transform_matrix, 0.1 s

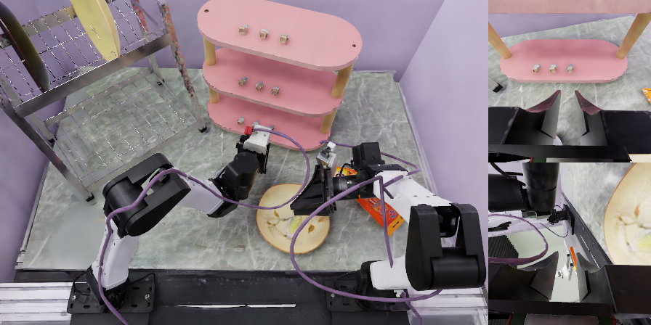R 183 -135 143, 5 95 -31, 1 -31 -95, 31. L 386 -54 98, 93 -33 -14, -33 -94 -1, 26. Camera -174 7 947, 51 -2 -86, -1 -100 1
right matrix: 0.999 0.009 0.048 0.183 -0.043 -0.313 0.949 -0.135 0.024 -0.950 -0.313 0.143; gripper: 0.031
left matrix: 0.135 -0.335 0.933 0.386 -0.054 -0.942 -0.330 -0.054 0.989 -0.006 -0.145 0.098; gripper: 0.026

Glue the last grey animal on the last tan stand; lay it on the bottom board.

right gripper: 0.032
left matrix: 0.142 -0.336 0.931 0.386 -0.065 -0.942 -0.330 -0.054 0.988 -0.014 -0.155 0.095
